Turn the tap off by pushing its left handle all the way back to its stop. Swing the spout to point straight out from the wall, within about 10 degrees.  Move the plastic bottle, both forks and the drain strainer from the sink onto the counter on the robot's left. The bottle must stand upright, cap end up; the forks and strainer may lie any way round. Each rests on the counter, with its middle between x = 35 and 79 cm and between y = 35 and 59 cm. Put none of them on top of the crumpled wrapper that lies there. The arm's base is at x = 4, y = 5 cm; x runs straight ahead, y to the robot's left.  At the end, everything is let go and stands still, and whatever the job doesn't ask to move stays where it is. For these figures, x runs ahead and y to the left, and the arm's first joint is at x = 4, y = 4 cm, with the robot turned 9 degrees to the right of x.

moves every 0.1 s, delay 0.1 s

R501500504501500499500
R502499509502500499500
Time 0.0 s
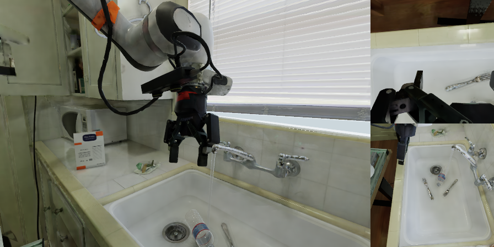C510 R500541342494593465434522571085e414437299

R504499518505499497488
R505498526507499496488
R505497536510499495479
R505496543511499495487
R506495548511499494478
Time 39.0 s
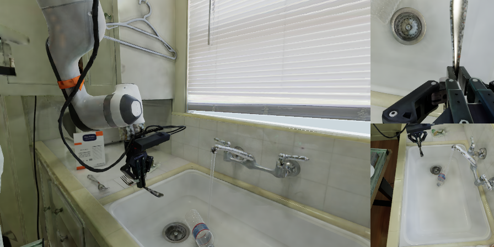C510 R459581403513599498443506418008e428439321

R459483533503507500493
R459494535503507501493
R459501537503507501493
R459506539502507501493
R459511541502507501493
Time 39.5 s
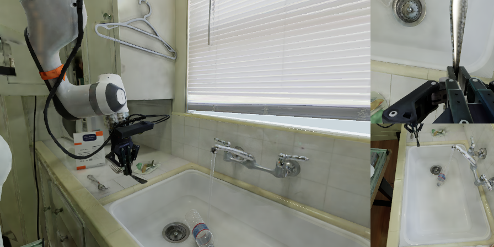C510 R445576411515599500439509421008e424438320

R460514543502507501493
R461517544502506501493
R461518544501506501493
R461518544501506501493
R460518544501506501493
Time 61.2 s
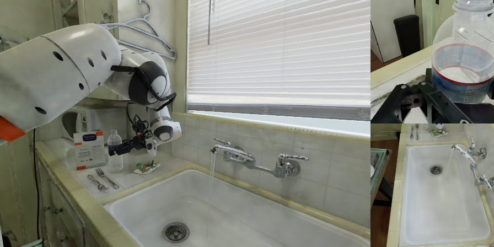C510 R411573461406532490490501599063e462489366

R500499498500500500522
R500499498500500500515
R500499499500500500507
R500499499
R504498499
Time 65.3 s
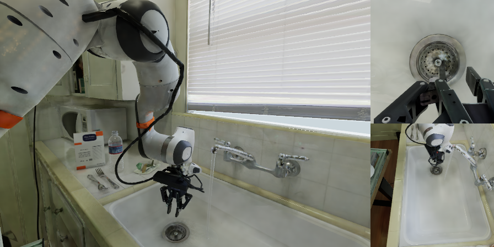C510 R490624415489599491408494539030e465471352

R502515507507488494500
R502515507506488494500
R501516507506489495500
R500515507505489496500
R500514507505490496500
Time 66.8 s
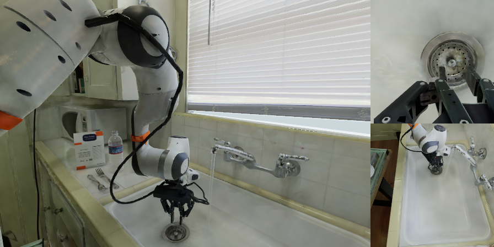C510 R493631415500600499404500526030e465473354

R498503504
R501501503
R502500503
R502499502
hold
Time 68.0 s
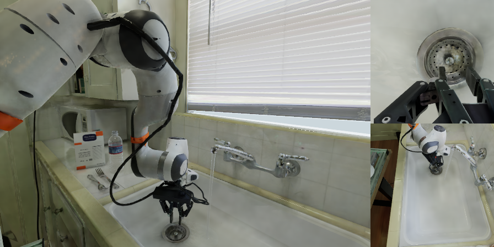C510 R492633415499600499403500524030e466476355

R501526501
R503523502
R504519502
R505515502
R505512501
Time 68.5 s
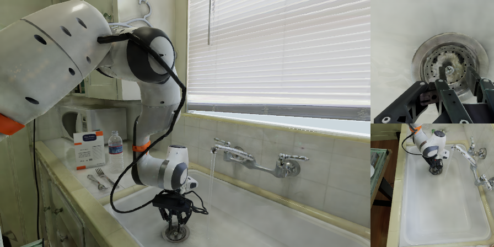C510 R491641415498600499403498524030e468481357

R505511501
R504511501
R504510501
R504507501
R504504501
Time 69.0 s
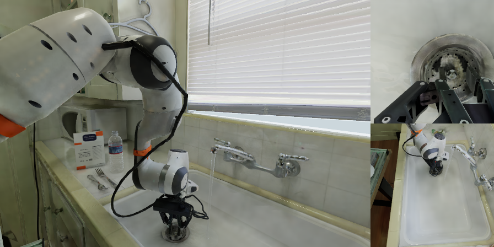C510 R491645415498600499403498524030e469484359

R504502501
R503501501
R502501501
hold
hold
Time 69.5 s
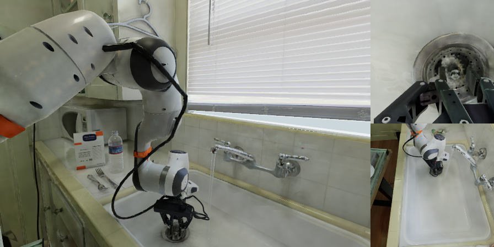C510 R492645416499600499403499524030e469485359

hold
R500500499500501500471
R500500499500501500471
R500500499500500500474
R500500499500500500483
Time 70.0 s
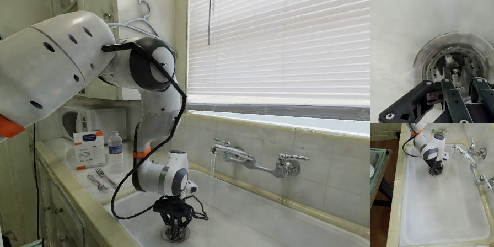C510 R492645416500600499403500525014e468485360

R500500499500500500487
R500500499500500500487
R500496499500500500487
R499492499
R499483499
R499475499
R496462499
R492451499
R483441497
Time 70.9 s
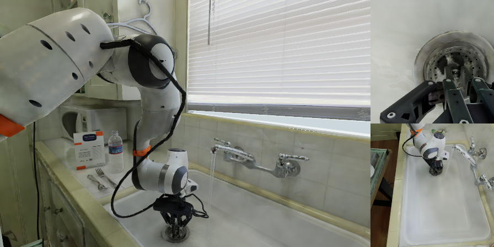C510 R492641416501600500403501524014e466481358

R474435496
R464429493
R458427487
R456426483498500502490
R455425481497501502490
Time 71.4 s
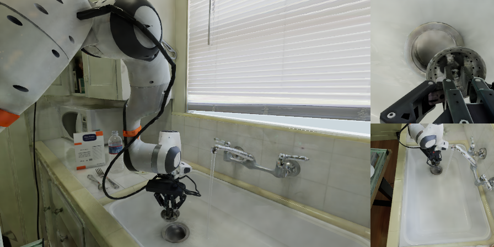C510 R483621419501600502403501524014e459466351

R455425480497501502490
R455425480497501501490
R455427483
R454429486
R453436493
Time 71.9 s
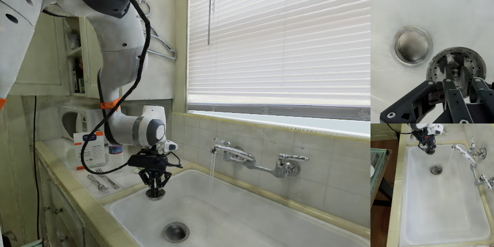C510 R468598418501600502403500524014e446450340

R452442499
R456457508
R460471514
R464484520
R467491525498501502490
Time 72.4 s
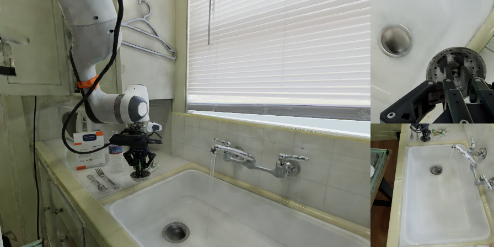C510 R453583424502600502403501524014e436444334

R468497530498501502490
R468501532497500502490
R477502523497500502490
R479506521497500502490
R482507518497500501490
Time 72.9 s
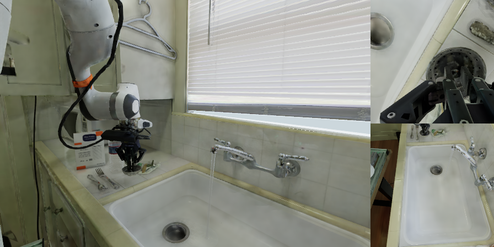C510 R443584434501600503403500525014e436447339

R482507517497499501490
R485505512497499501490
R489507508497499501490
R494508504497499500490
R496509502497500500490
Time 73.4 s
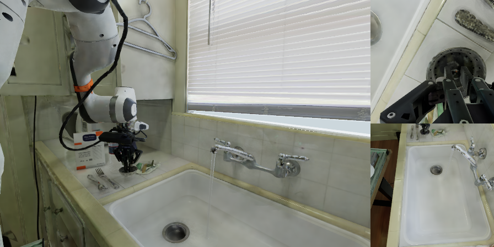C510 R438587439500600502403500525014e437450344

R497508502
R497508503
R498507503
R498507503
R498506504
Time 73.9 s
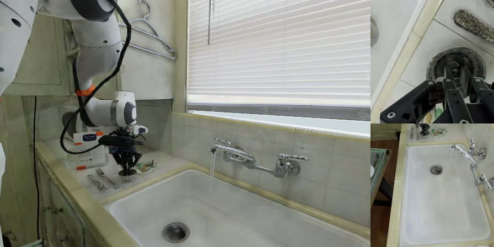C510 R437591439500600500403500525014e438452347

R498503504
R498501504
R499499503
R499499502
R499499502
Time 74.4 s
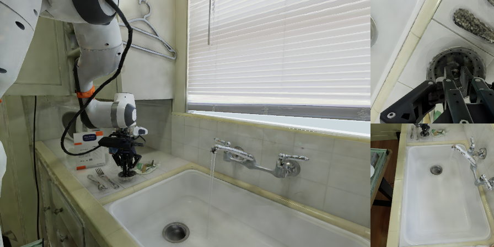C510 R437592439500600500403500525014e439453348

R499499502
R500499502
hold
hold
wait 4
R500499499499499500514
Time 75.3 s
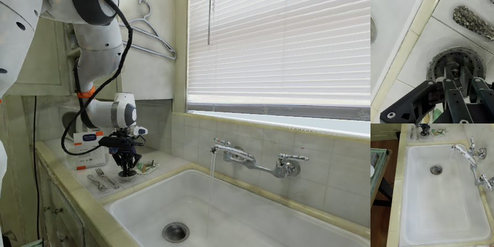C510 R437592440500600500403500525014e439453348

R500499499499499500513
R500499499499499500513
R500499498499499500505
R500495498
R500491498
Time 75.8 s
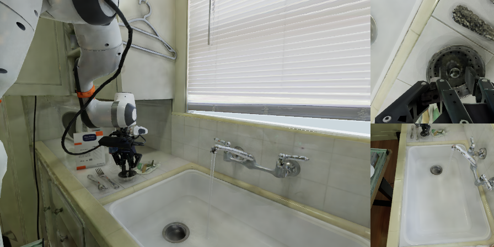C510 R437592440500600500403500525027e438452348

R501482498
R502473498501500500500
R510465495502502500500
R517459492503504500500
R530457488505507499500
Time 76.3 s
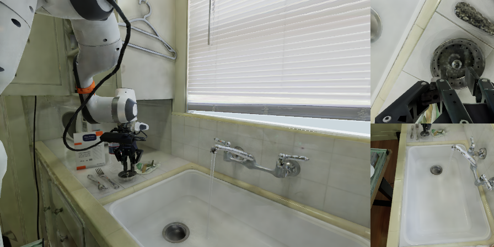C510 R440585441502600501403501526027e437450344

R539457483506509498500
R548457479507510497493
R553457476508511496493
R555456476509512496494
R556456477510512496500
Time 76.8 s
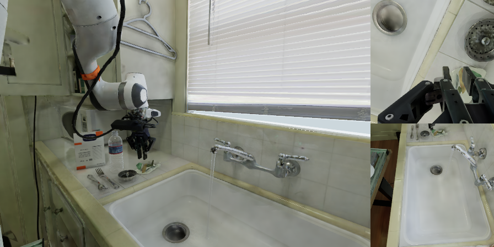C510 R459570439507599508407503538020e435444334

R555456479510511496495
R555456480511511496500
R555457482510510496494
R555457482510510496500
R553460484509508497491
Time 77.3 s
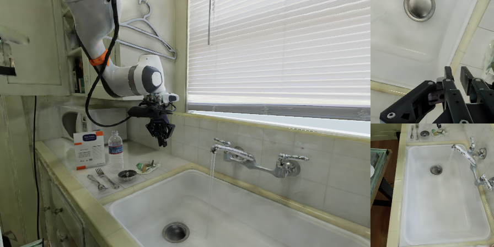C510 R480555434514598516413504550012e432440325

R550461487508507497495
R547471489507505498493
R545480490506504499500
R544492489505504499500
R544500489506505499500
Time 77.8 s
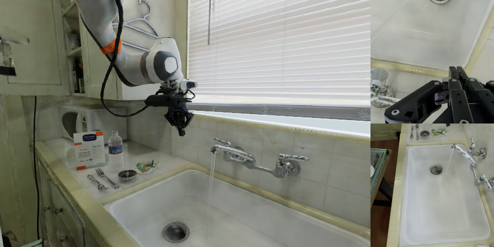C510 R501543429520596521418504557002e432439320

R544507490506505498500
R544513491507505498500
R544517490507506498498
R544520489507506498498
R544520488507506498498
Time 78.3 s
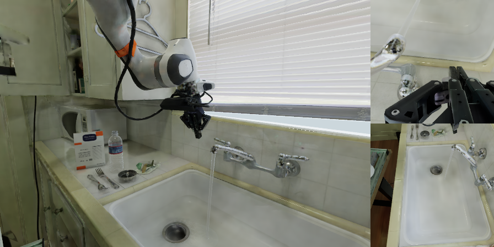C510 R517545424524594524423503564002e436440321

R543520488507506498498
R542520486507506498498
R540519484507505497498
R527514477506504498498
R514509470505502499498
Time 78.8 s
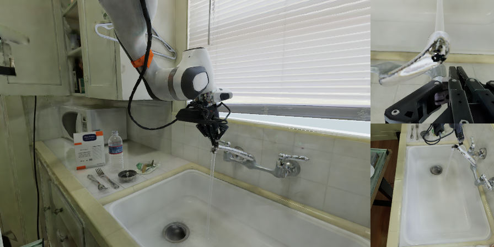C510 R532552418528592527428502569002e442442322

R504504465504501499498
R500500461503501499498
R500499454
R502499449
R505499450
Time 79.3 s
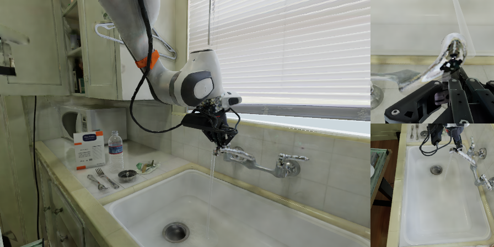C510 R535553408528591530428500569002e442441320

R507499452
R507499459
R507500464
R504500473
R502500479
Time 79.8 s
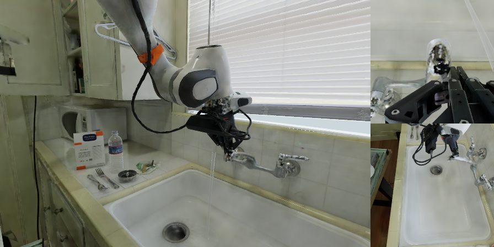C510 R538553398528591530428500569002e439440317

R498493484
R496486486
R492476487
R488467488
R484463488500501499517
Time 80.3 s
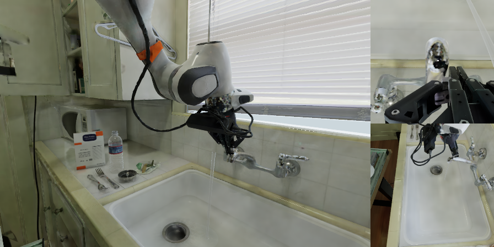C510 R538549397529591530428500569002e436439315

R481462488500501499517
R482469488500502500536
R482477489500502500527
R483484489500502500540
R484487490500502500533
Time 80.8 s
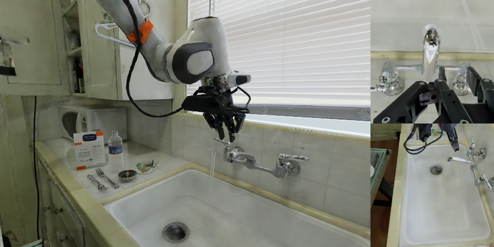C510 R534537395529591531427500568039e429437310

R485488491500502500540
R486487491500503500537
R488491492500503500529
R490495492500503500521
R491499493499502500513
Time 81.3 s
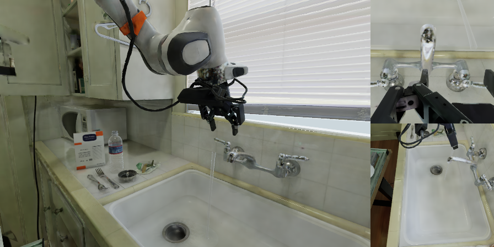C510 R532533395529591531427499568081e425437307

R493501493
R494501494
R494501494
R495500494
R497499495
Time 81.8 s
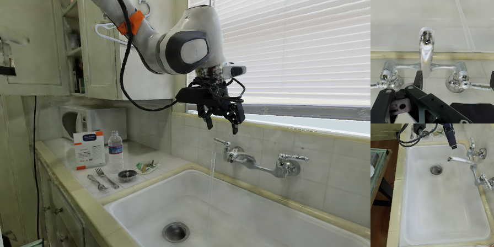C510 R530533394528591530427499569085e424437307

R499499496
R501499497
R502500499
hold
R501501501
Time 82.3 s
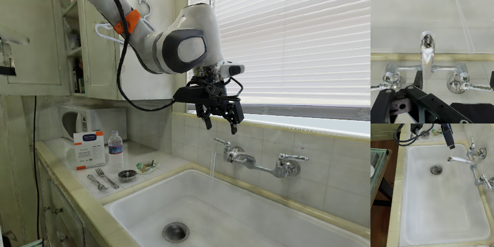C510 R530533393529591530428500570085e422436306

R501501502
R501501502
R501501501
R502501501
R502501501
R502501501
R502501501
R502501501
R502501501
hold
R502500501
R502499501
R502499501
R502498501
R502499501
R501499501
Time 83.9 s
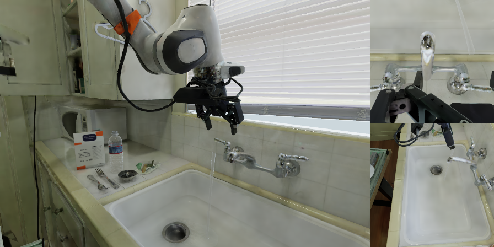C510 R530533393529591530428500570085e423437306

hold
hold
hold
hold
hold
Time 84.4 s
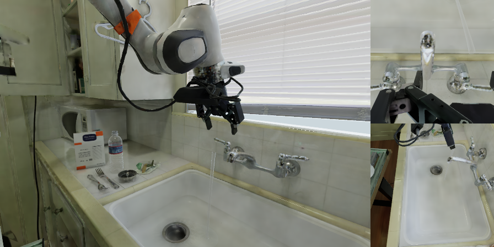C510 R530533393529591530428500570085e423437306

done
